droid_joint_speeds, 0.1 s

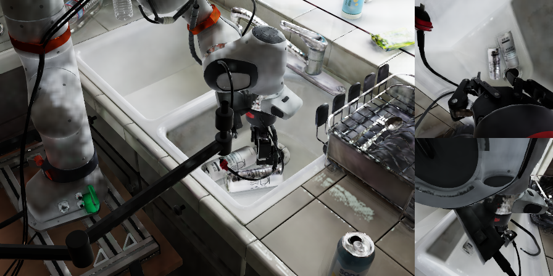R joints -19 0 -12 -146 1 148 -1, 394 -232 -36, 0 -2 -100, 50 86 -2, 77. Camera -201 -838 832, 42 58 -70, 81 -58 0

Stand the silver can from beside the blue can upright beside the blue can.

[0.02, 0.12, 0.06, -0.04, 0.22, 0.20, -0.24, 0.12]
